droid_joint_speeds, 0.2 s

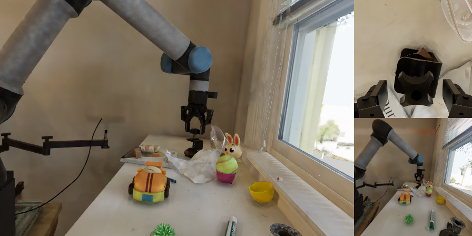R joints -170 -60 89 -119 -90 330, 620 249 110, 0 0 -100, 64 -77 0, 56. Camera 327 -557 267, 26 96 -13, 97 -25 9

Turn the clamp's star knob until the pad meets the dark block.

[0.00, 0.00, 0.00, -0.01, 0.00, -0.84, 0.34]
